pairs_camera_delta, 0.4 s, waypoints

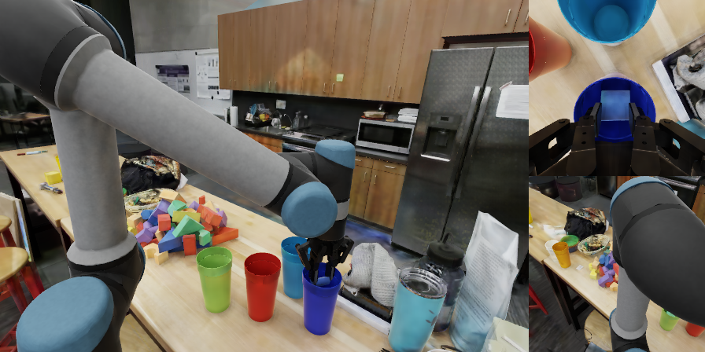R 131 222 618, -2 94 34, 95 -8 29, 30. Camera 562, 2 -94 -33

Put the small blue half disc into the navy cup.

position x=+0 y=+6 z=+2 rotation rx=+0.0 ry=-0.1 rz=+0.4 grip=+10
